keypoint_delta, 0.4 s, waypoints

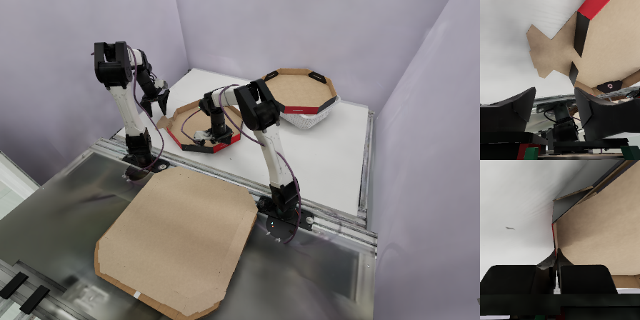R -56 716 746, 2 100 -2, -60 2 80, 1. L -390 667 897, 25 97 -5, 96 -26 -12, 73. Camera 735, 0 74 67, 100 0 0

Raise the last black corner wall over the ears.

R512464509471497486477497479 L500542522509499499491503501
